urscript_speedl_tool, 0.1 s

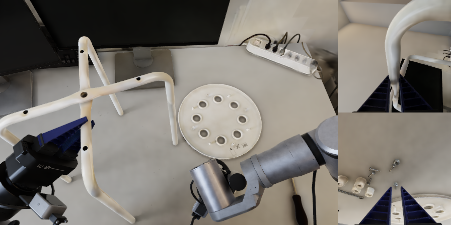R 150 813 179, 16 96 25, -86 1 52, 20. L -148 399 181, 80 -34 49, 36 93 7, 18. Camera 838, 0 89 46, 100 0 0

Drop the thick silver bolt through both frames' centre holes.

speedl(in_tool([0.001, -0.007, 0.017, 0.00, 0.00, 0.00]), a=5) # right
rq_move(203) # right
speedl(in_tool([0.000, 0.000, 0.000, 0.00, 0.00, 0.00]), a=5) # left
rq_move(255) # left
